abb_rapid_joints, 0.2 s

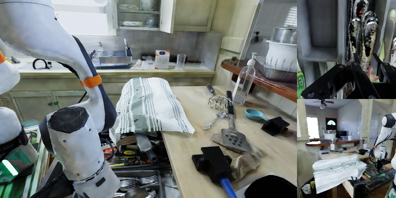R joints -25 13 -20 -153 33 168 -55, 267 -320 -134, 6 -2 -100, 37 93 0, 27. Camera 271 -583 370, 41 79 -45, 89 -44 4
MoveAbsJ [-24.8,13.3,-19.9,-153.2,32.6,168.2,-54.8], vmax, fine, tool0;
g_MoveTo 26.5;

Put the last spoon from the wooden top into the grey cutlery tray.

MoveAbsJ [-24.6,14.4,-20.3,-152.1,32.8,168.0,-54.4], vmax, fine, tool0;
g_MoveTo 26.2;
